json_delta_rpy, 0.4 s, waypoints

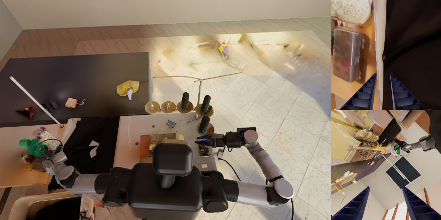R 274 -175 363, 5 92 -38, -70 30 65, 63. L 206 816 26, 24 47 -85, 8 -88 -47, 29. Camera -164 -14 1313, 56 3 -83, 4 -100 -1

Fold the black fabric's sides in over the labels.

{"right": {"position": {"x": 0.0, "y": 0.0, "z": -0.1}}, "left": {"position": {"x": -1.2, "y": 0.7, "z": -7.8}, "rotation": {"roll": 0.1, "pitch": 0.3, "yaw": -0.1}, "grip": 0.17}}
